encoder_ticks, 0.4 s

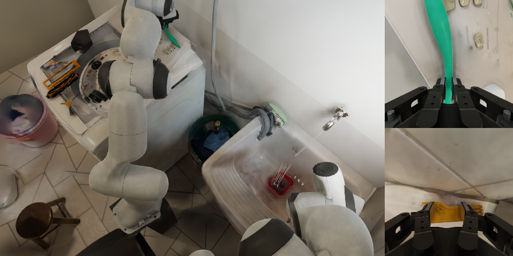R joints -12 8 5 -136 -59 138 75, 506 -358 339, 9 -58 -81, -98 -18 2, 42. L joints 41 38 3 -66 5 117 106, 565 774 489, 9 24 -97, -94 34 -1, 9. Camera 28 -81 1300, 30 35 -89, 76 -65 0
1913,2141,2103,503,1381,3619,2899,42,2516,2485,2085,1301,2103,3384,3258,9

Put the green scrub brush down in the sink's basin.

1909,2144,2096,496,1363,3649,2903,42,2519,2491,2085,1301,2102,3384,3261,0
